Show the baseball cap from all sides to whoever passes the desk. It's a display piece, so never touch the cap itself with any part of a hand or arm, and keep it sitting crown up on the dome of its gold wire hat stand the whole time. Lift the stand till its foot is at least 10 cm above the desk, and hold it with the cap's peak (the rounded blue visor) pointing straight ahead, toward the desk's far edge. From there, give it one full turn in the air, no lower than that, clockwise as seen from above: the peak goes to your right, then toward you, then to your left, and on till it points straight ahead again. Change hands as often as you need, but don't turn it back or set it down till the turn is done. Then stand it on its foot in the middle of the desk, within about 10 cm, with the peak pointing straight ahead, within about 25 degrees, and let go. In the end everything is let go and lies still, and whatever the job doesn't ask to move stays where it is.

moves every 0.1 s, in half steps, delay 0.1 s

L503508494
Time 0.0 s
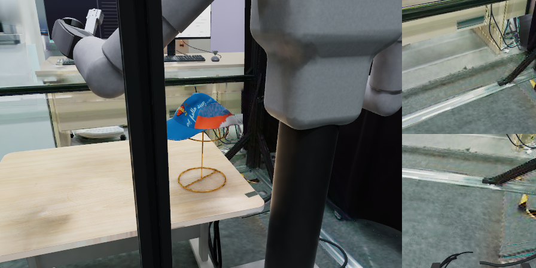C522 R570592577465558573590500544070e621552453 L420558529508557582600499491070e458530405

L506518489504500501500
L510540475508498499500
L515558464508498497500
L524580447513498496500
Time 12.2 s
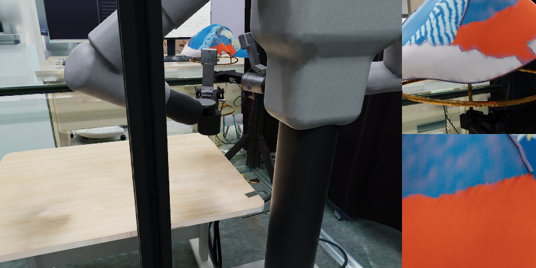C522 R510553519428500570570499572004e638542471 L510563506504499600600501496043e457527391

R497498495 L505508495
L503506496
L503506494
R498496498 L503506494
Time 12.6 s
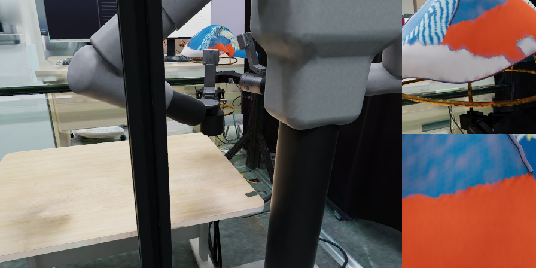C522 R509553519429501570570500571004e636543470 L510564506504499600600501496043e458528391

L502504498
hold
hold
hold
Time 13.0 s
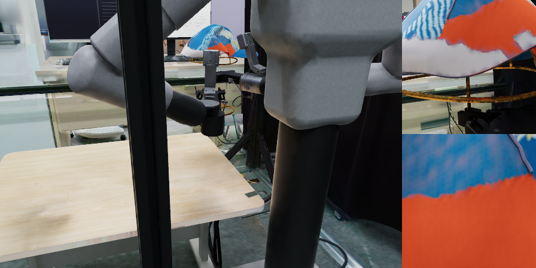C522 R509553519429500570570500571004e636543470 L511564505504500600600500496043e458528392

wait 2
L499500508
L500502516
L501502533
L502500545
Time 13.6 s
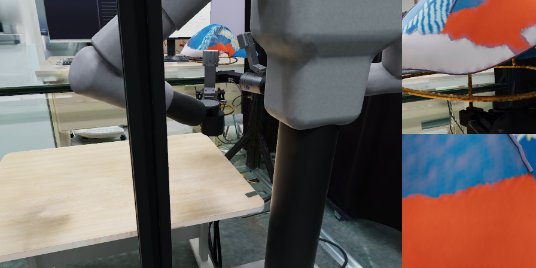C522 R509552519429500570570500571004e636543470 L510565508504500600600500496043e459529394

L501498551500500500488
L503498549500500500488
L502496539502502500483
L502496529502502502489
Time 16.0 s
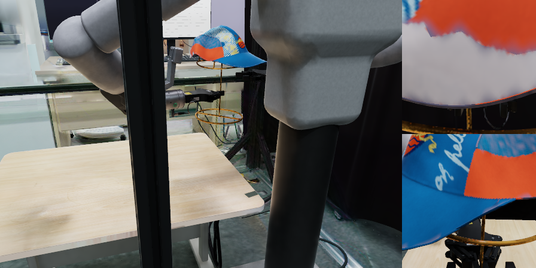C522 R534552501409500458458500591044e653520486 L522565497592501538538499408004e449518407

R503502480500460498500 L521496455502540498497
R499502482500466500500 L518494462502534498497
R500504486498478500500 L514496474500524500497
R497504492498488498500 L509494483500514500497
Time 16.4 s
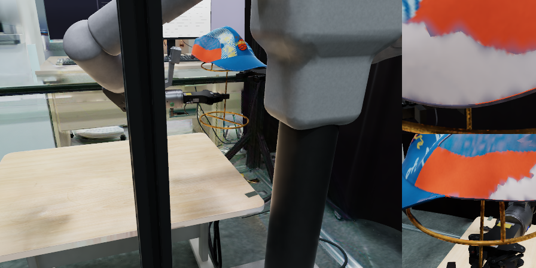C522 R535552497423500437437499577044e644521492 L525565489599501515515500401004e451520412

R501504496498494498500e488490512 L505496491500506498497
Re494490511 L503496494
R500506500 L503496496
R500504500 L503496494
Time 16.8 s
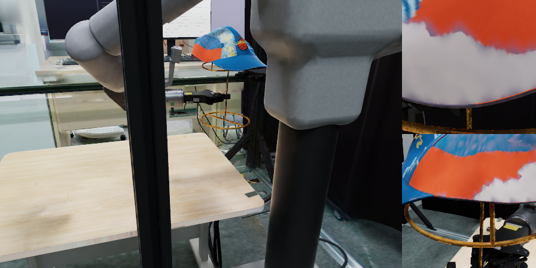C522 R535552497424500435435499576044e641520494 L525565488599501513513499401004e451520413

L503496494
L503496496
hold
hold
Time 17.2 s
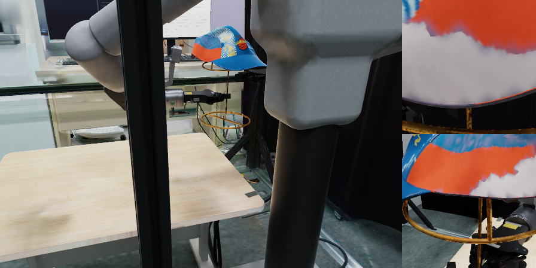C522 R535552497424500435435500576044e641520494 L526564487599500512512500401004e451520413

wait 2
R493500493
R484500486
R470500473
R461500466
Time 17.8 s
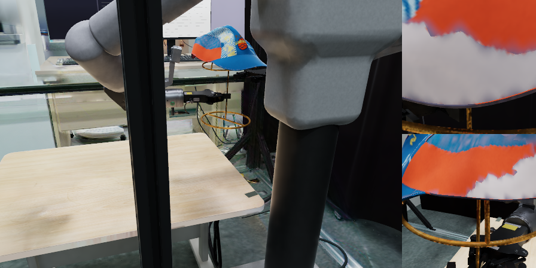C522 R531552495424500435435500576044e640521494 L526564487599500512512500401004e451519414

R455498459500498500488e484496510 Le494488511
R455498459500498500488e482494512 Le492486513
R468496469500498502482
R477496476500498502488 L497500504
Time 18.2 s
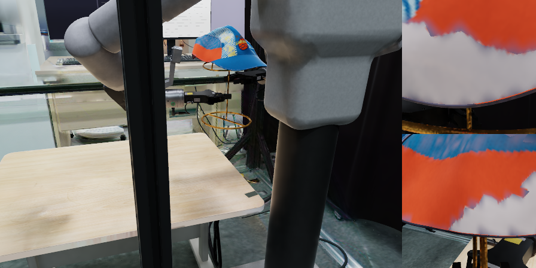C522 R523552488424500435435501576029e637521495 L526564487599500512512500401004e450518415

R488500486502500500471
R495500491500498500477
R500500498500498500489
Re499492506 Le495490509
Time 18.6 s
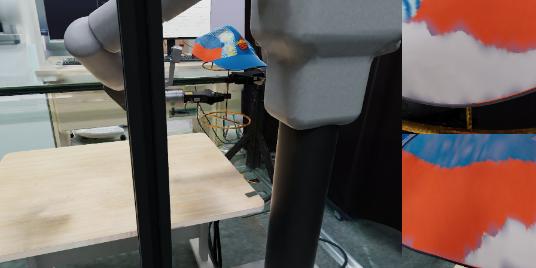C522 R521552486425500434434500575004e636521496 L526565487599500512512499401004e450518415

R499498510500506500500 L491500505502496500540e493488507
R497498518500510500500 L482500512502492500540
R495498532500520500497 L466502523498482498531
R490496543500528502497 L453504533498472498512
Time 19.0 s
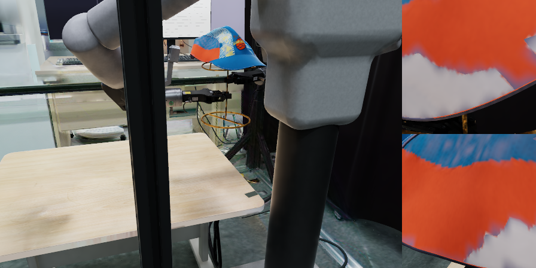C522 R520553490419501441441501581004e639520495 L522563490598499518518501402041e449516414

R490496555500540502497 L446508535498460498500
R487496563502548502497 L444506534499454496500
R489494559500550502497 L456506524499452496500
R488492555500550502497 L465506519501450496500
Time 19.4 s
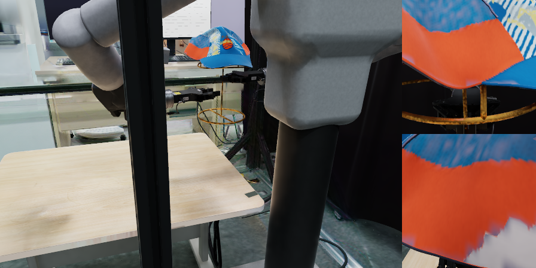C522 R517553503404501471471500596004e646520492 L511563500587496549549501413043e447514408

R487492547500552502497 L482506512501452494500
R488492541500552502497 L494506513501452494500
R487494531498550502497 L506506511501450494500
R486494526498550502497 L509506507501450494500
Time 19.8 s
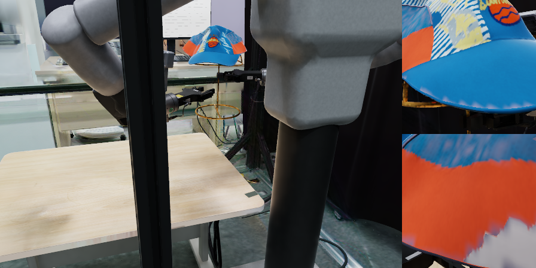C522 R514553514401502511511499599004e650523487 L508564505562493578578502438043e448515400

R483492518499550504497 L512504502501452492500
R480488509499548504497e477554464 L514506502501452492500e535548467
R480490499497548504497e463562460 L516508498501452494500e543558466
R482490497497550506497 L513508494503452494500
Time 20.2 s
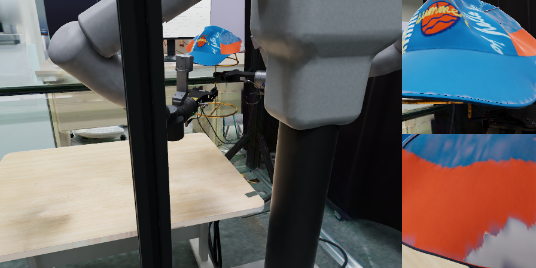C522 R512553520412502548548498588004e647531481 L508563507530488595595502470043e453522395

R481492489497538506497 L513506492503460494500
R482492485497530506497 L513508492501468496500
R487494490499520504497 L511508494499478496500
R487496490500512502497 L509508493499486496500
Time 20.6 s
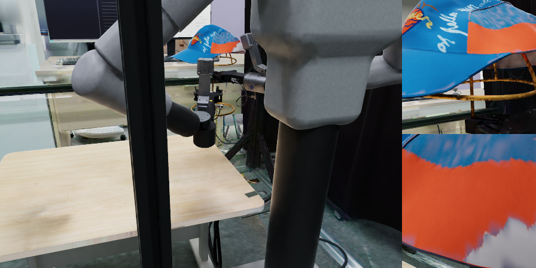C522 R510553519427500568568500573004e639539476 L510563506506486599600501494043e461531392

R495496495 L507506495498494498500
R495494495 L505506497
R496494497 L503506496
R496494497 L503506496
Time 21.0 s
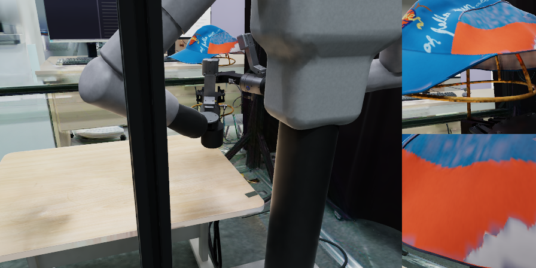C522 R509553519429501570570499571004e636541474 L510563506504486599600500496043e463533391

R496494497 L503506496
R496494497 L503506496
R498494500 L500504498
R498496500
hold
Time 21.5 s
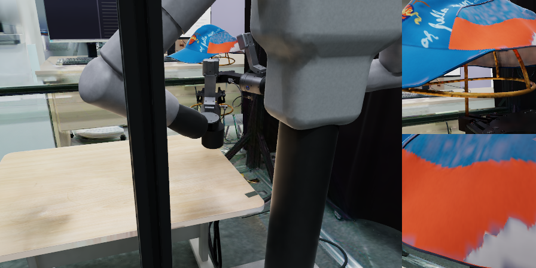C522 R509553519429500570570500571004e636541474 L511564505504486599600500496043e463533391

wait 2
L499500510
L499500518
L501498536
L499498548
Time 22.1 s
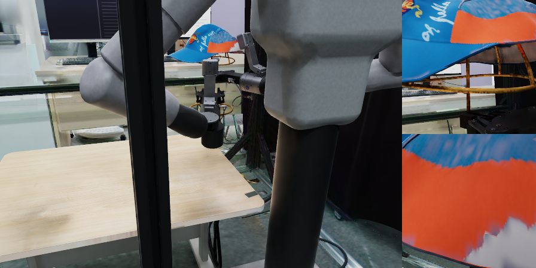C522 R509552519429500570570500571004e636541474 L510565508503487599600499496043e463534393

L498494554504500503488
L500494555502500502488
L502494545502502500482
L503492533502502500488
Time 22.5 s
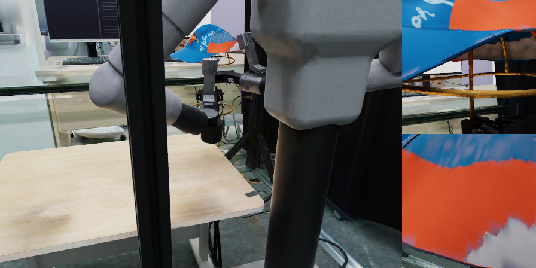C522 R509552519429500570570500571004e636541474 L510565518504487599600500496028e465536398

L501494518502500500471
L503494510502500500477
L501496506502500500489
L499496504
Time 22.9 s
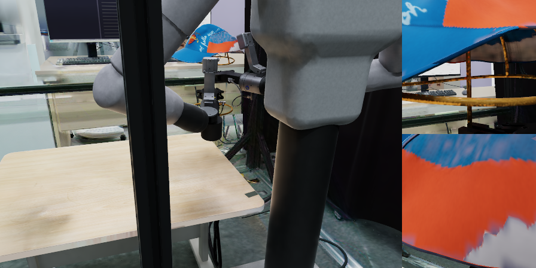C522 R509552519428500570570500572004e637541475 L510565520504487599600500496004e465537400

R512500490500494500540 L500496502500506500500
R523500479500488500540 L500496500500512500500
R547508467500474500532 L505492495504526501496
R565512457500462498513 L511488492504538501497
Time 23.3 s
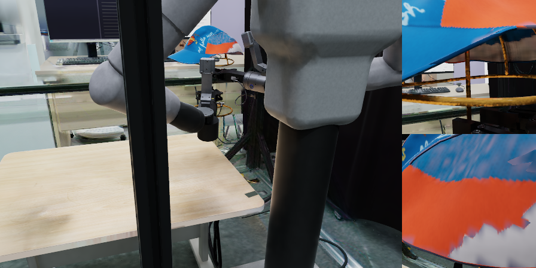C522 R512550514421497561561501579041e644536475 L511566519514487598599499486004e462534400

R582516465501454496500 L511490483502546502497
R585512472500448498500 L514488476504552501497e461458504
R573512486503448496500 L515488466504554501497e469462506
R557514496505448497500 L514490462504552503497
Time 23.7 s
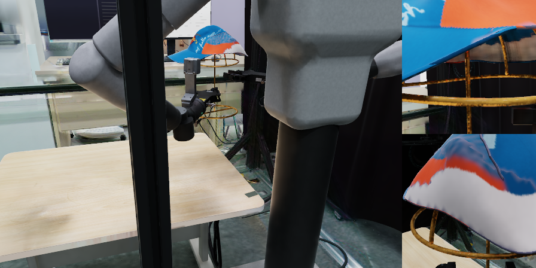C522 R526551505404496526526502596044e660522478 L515566513548487587587498451004e455526401

R543510498504448499500 L517490456504552503497
R535510497502448498500 L521490451504554503497
R528508488502448498500e483500520 L523490443504554501497
R523506481502448500500e471510522 L523490439504554501497
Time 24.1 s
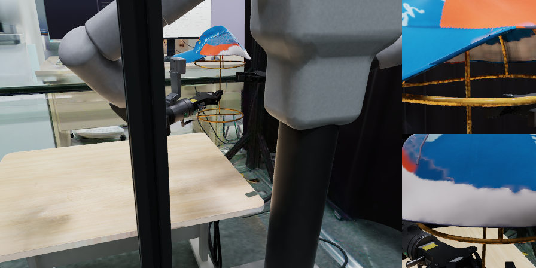C522 R533551500401496485484500599044e662516482 L521565501578487561561498421004e451522404

R517506478500454500500 L523494441504546503497
R513506478500460500500 L522494447504540501497e504508511
R509504483498472500500 L518492460502530498497e507510505
R503506490498484500500 L511492479502516498497
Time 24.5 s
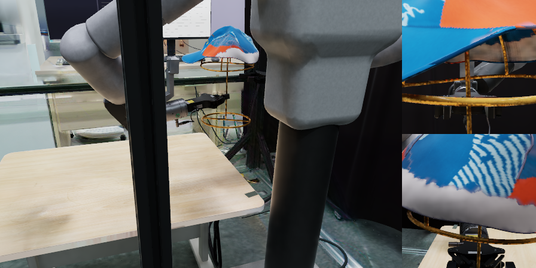C522 R536551494410494456456499590044e656518486 L525565489593487535535499406004e451521407

R503506496498494498500 L505494491502508500497
R500504500 L504496499
R502504502 L502494502
R504506501 L502494502
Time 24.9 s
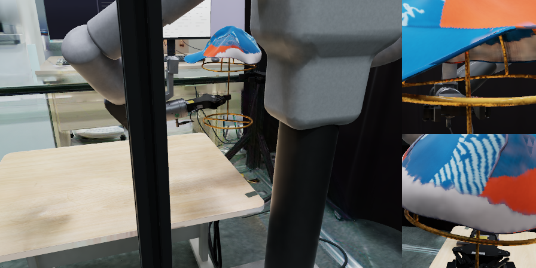C522 R536551494412494453453499588044e654518488 L525565487594487532532499405004e451522407

R504506503 L502494502
R504506503 L502494502
R502504502 L502496502
hold
hold
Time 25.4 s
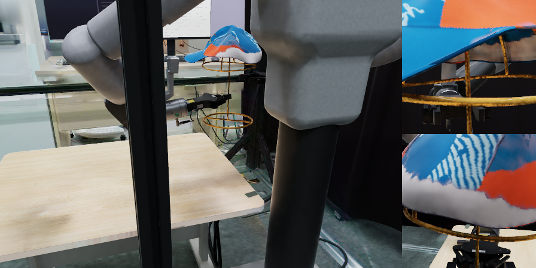C522 R536552494412495454454500589044e654518488 L526564488594487532532500405004e451522408

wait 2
R491500495
R481500489
R465496479
R451492473
R448492468502498502488
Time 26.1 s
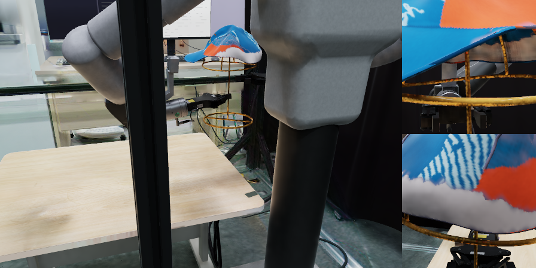C522 R531552491411496455454501589044e652519488 L526564488594487532532500405004e452522408

R448492468502498502488
R459492476500498502482
R468492481500498502488
R481496489500498502471
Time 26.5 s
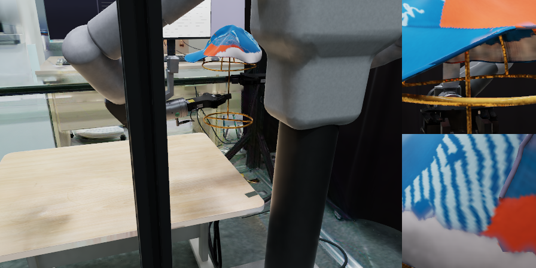C522 R523552487411495454454500589024e648521489 L526564488594487532532500405004e452522408

R489496492500498502477
R496498497500500500488
R496496499
R491496509500502500500 L487500508500494500540
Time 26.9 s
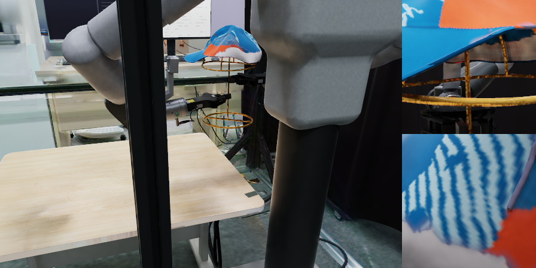C522 R522552486411495454454501589004e647522489 L525564488594487532532500405004e451521407

R487498520502506502500 L473500516500488500540
R471496548502514502498 L443504532498472502531
R458492569502522502498 L421508541495460503512
R443488583500530502498e470522498 L411510542493450505500
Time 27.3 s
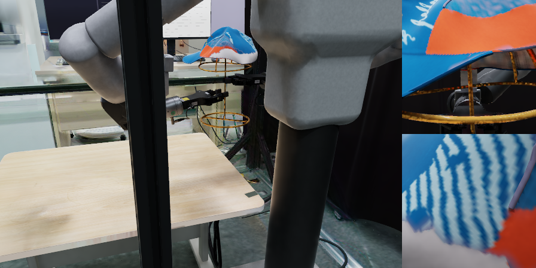C522 R517553495407496463463501593004e644524490 L515563495587487548549501413043e450519404

R435490587500532502497e464528495 L409508539493442505500
R430490577499534504497 L424510525493440505500
R428490564501536504497 L437510517493438505500
R427490546501534504497 L452508511492440501500
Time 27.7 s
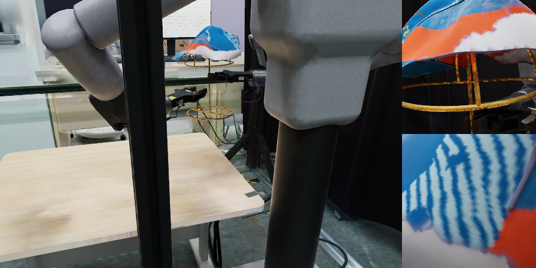C522 R504553512401496488488500599004e638528489 L498563504557491582582501443043e448515396

R426490534499534504497 L458506510492440501500
R425490517499534504497 L461508502492440501500e518516460
R423488503499532504497 L465508493492440499500e524528463
R420486482499532504497 L462510482492438497500
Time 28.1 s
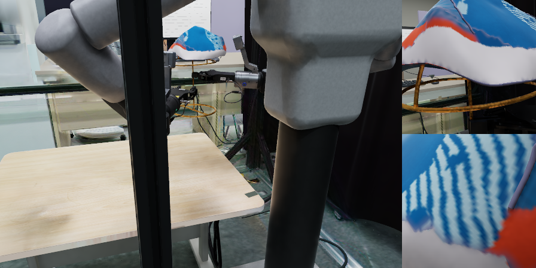C522 R490554520401496515515499599004e628534487 L488563506515495599599501485043e450516389

R419486470499532504497 L465508475492440497500
R429486459497526504497 L470508471492448497500
R437488458497520504497e438536457 L476506470494456497500
R456488467499514504497e455526463 L483506475496470499500
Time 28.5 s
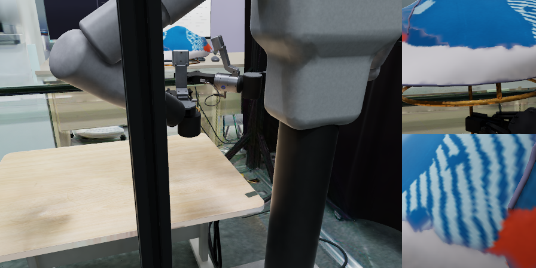C522 R476554515406496535535499594004e618540482 L480563502475499597597500525043e456523386

R473490478497510504497 L490508482496482499500
R487492492 L494508489498492500500
R493492493 L501506494
R496490497 L501506496
